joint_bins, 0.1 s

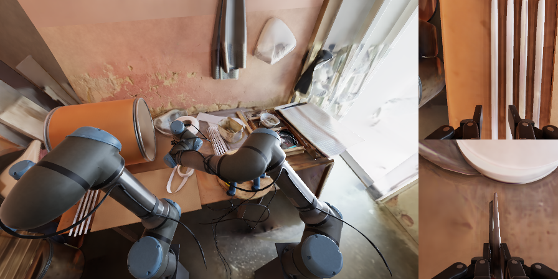R joints -36 -142 -64 -46 74 43, 673 269 44, 41 6 -91, 15 -99 0, 15. L joints -14 -107 -110 -53 91 65, 258 798 75, 1 -1 -100, 19 -98 1, 34. Camera -104 74 911, 69 0 -72, -1 -100 -1

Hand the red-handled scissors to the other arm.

128 129 128 128 128 128 0 128 128 128 128 128 128 99
